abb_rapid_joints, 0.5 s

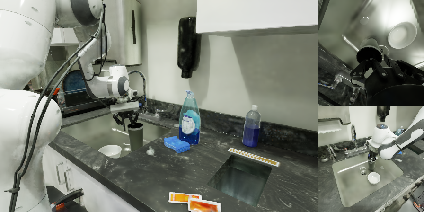R joints 19 28 3 -117 -9 155 -13, 592 231 2, 16 2 -99, -65 75 -9, 37. Camera -107 -454 405, 79 54 -28, 56 -83 -1
MoveAbsJ [18.8,27.9,2.9,-117.4,-8.8,154.7,-13.0], vmax, fine, tool0;
g_MoveTo 37.3;

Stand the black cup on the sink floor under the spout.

MoveAbsJ [19.2,27.7,2.6,-117.5,-9.0,154.2,-12.7], vmax, fine, tool0;
g_MoveTo 0.0;
